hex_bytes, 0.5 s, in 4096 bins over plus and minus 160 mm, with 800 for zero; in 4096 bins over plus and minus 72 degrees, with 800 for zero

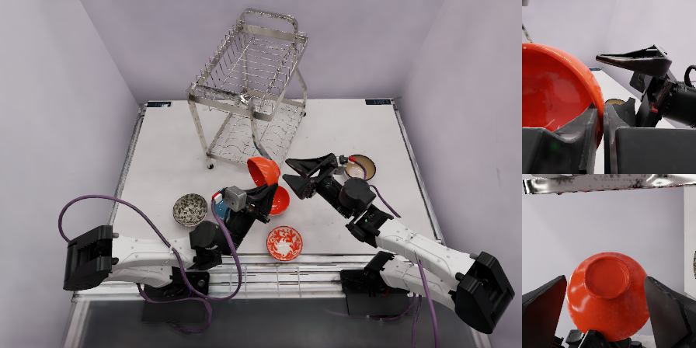R 60 664 416, -66 -2 75, -6 100 -2, 70. L 8 643 353, 54 -34 77, 74 -26 -62, 6. Camera 949, -2 86 52, 100 3 0

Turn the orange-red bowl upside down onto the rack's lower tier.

6B880E8DC7E57F87E62DD800800800800800800FFF
